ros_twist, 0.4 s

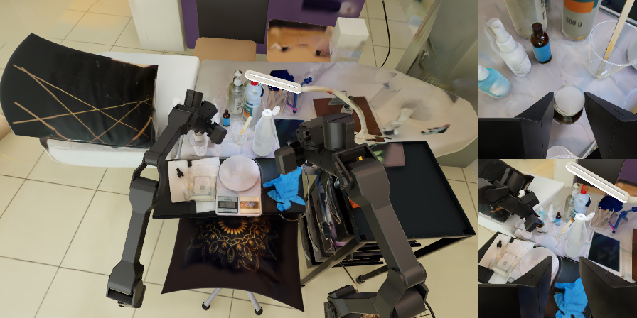R 348 -127 379, 71 41 -56, 50 -86 1, 26. L 609 136 102, 53 -38 -76, -58 -81 0, 25. Camera -129 0 987, 56 2 -83, 8 -100 3

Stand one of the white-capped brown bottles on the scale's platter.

right_twist: {linear: {x: 0.000, y: 0.000, z: 0.000}, angular: {x: 0.00, y: -0.01, z: 0.00}}
right_gripper: {position: 0.027}
left_twist: {linear: {x: -0.080, y: -0.060, z: 0.109}, angular: {x: 0.04, y: -0.04, z: 0.17}}
left_gripper: {position: 0.018}
